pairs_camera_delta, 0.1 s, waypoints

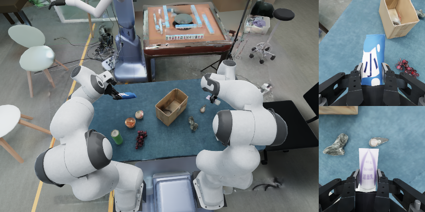R 375 -44 1151, 2 56 83, 68 -62 40, 31. L -263 -69 1076, 40 29 87, 55 68 -49, 34. Camera 1169, -2 -56 -83

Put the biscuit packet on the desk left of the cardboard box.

R: position x=-30 y=-8 z=+6 rotation rx=+0.1 ry=+0.1 rz=+0.2 grip=-31 | L: position x=-98 y=+49 z=+54 rotation rx=+6.2 ry=+11.5 rz=-1.2 grip=-34
